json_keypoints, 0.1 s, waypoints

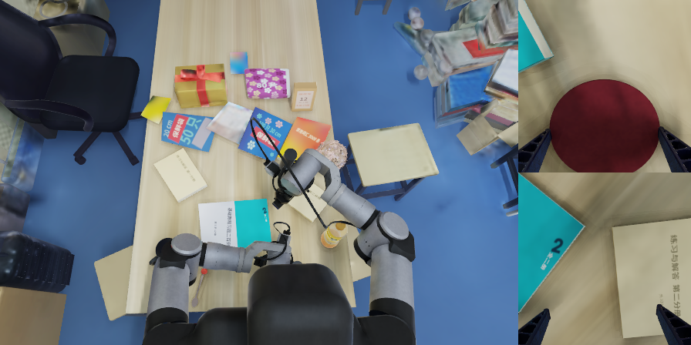R 469 -75 150, 16 14 -98, 70 -72 0, 89. L 242 -33 14, 16 -6 -99, -34 -94 0, 90. Camera 63 29 1275, 40 -1 -92, -4 -100 -1
{"right": {"points": [450.7, -92.8, 267.1, 431.3, -36.3, 149.6, 507.2, -114.6, 150.1]}, "left": {"points": [223.3, -26.6, 132.6, 223.6, -85.1, 14.3, 261.1, 18.4, 14.4]}}

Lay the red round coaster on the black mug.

{"right": {"points": [450.8, -93.2, 267.4, 431.7, -36.5, 150.2, 507.6, -113.5, 150.4]}, "left": {"points": [224.0, -16.8, 162.7, 230.8, -56.3, 44.3, 254.6, 9.6, 44.4]}}
